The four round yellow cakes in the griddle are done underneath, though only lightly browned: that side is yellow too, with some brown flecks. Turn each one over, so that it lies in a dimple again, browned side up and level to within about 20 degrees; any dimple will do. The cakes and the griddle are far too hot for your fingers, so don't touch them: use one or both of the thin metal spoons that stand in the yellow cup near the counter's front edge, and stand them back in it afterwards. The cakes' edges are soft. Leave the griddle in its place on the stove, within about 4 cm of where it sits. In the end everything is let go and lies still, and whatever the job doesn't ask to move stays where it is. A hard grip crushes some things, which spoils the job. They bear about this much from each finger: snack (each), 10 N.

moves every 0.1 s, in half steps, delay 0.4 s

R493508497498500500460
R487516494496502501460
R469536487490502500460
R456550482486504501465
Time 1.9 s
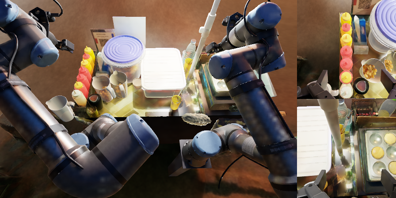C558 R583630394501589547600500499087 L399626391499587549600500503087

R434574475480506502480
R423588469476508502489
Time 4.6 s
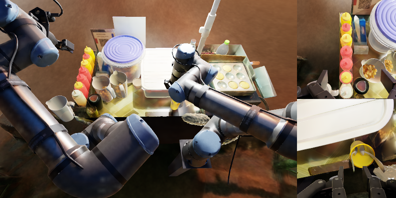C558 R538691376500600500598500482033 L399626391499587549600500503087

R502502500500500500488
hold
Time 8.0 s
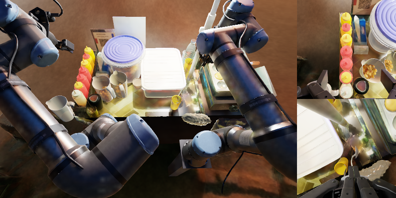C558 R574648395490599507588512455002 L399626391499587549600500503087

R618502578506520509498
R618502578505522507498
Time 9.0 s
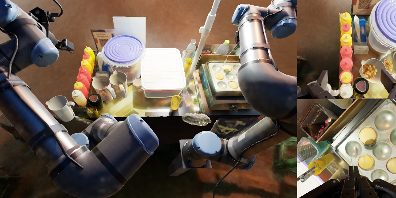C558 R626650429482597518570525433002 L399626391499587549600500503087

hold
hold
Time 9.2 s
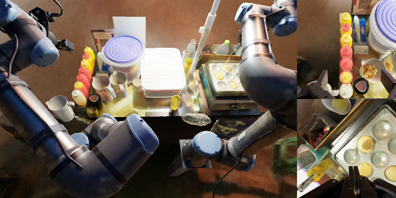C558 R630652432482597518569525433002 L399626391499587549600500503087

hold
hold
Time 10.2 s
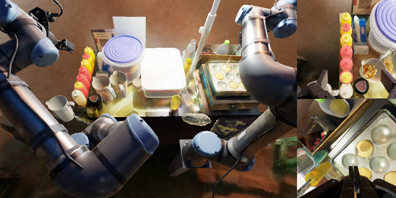C558 R633656434482597518569526433002 L399626391499587549600500503087

R514514487
R514514485
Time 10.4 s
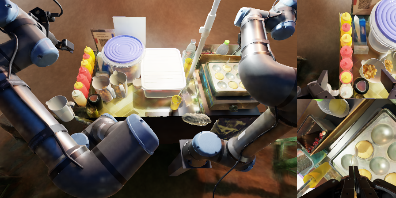C558 R633658434482597518569526433002 L399626391499587549600500503087

R515508483
R513504483
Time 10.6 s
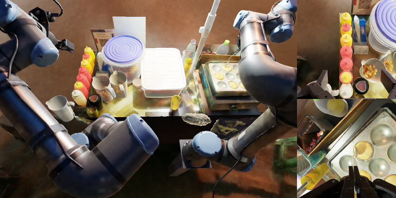C558 R634661433482597518569526433002 L399626391499587549600500503087

R512494488
R506488491
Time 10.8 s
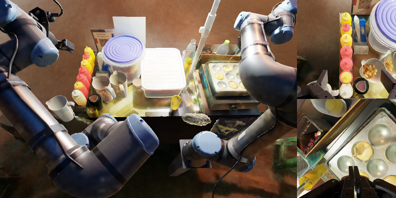C558 R635662432481597518569526433002 L399626391499587549600500503087

R510460488
R514440485
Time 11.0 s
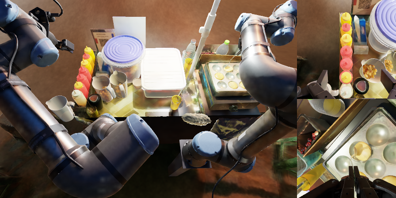C558 R636663431481597518569526433003 L399626391499587549600500503087

R529432472
R539440460
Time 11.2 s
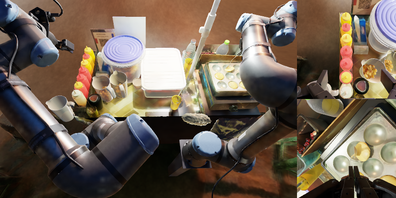C558 R637662430481597518569526433003 L399626391499587549600500503087

R546474453
R543500456
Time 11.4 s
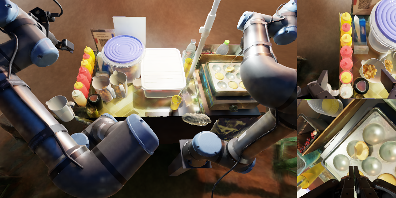C558 R638659429481597517569525433003 L399626391499587549600500503087

R526532473
R508540490
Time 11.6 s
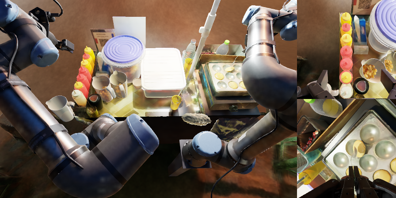C558 R641653427481597517569525433003 L399626391499587549600500503087

R495542505
R491538508
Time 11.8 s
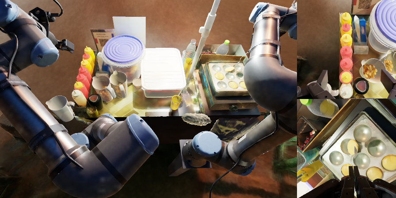C558 R645651422481597517569525433002 L399626391499587549600500503087

R484522515
R477510520
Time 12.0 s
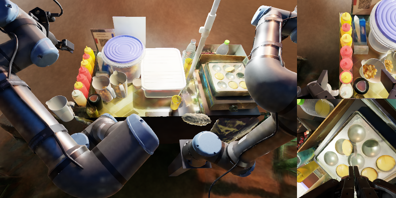C558 R647654420482597518569525433002 L399626391499587549600500503087

R474494525
R476484525
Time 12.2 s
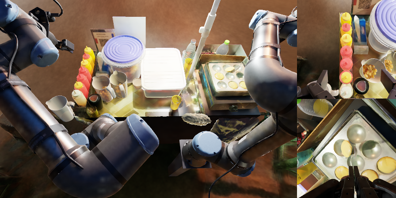C558 R647657420482597518569526433002 L399626391499587549600500503087

R474482525
R471484528
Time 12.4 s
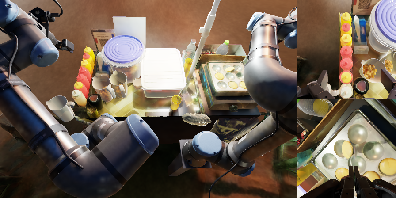C558 R646659422481597518569526433002 L399626391499587549600500503087

R465488533
R462488537
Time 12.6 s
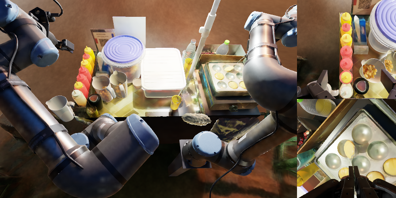C558 R643658424481597518569526433002 L399626391499587549600500503087

R464480535
R467468530
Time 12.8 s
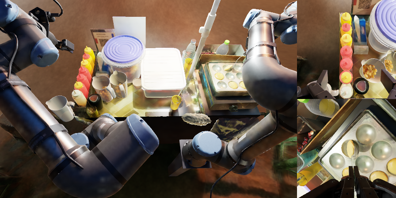C558 R641657426481597518569526433002 L399626391499587549600500503087

R467476530
R465492533
